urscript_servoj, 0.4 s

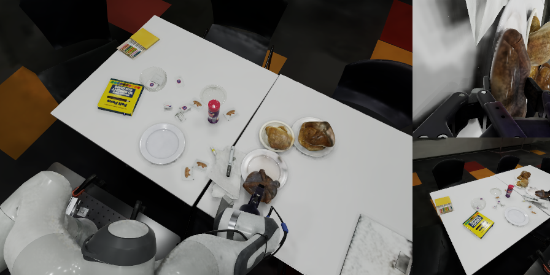R joints -95 58 41 -110 88 153 -72, 468 -458 34, 89 3 -46, 46 2 89, 45. Camera 101 -429 1072, 40 22 -89, 50 -87 1
servoj([-1.6621, 1.0085, 0.7093, -1.9283, 1.5313, 2.6674, -1.2637])
rq_move(123)

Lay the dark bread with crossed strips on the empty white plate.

servoj([-1.6987, 1.0224, 0.7108, -1.9369, 1.5359, 2.5913, -1.2945])
rq_move(172)
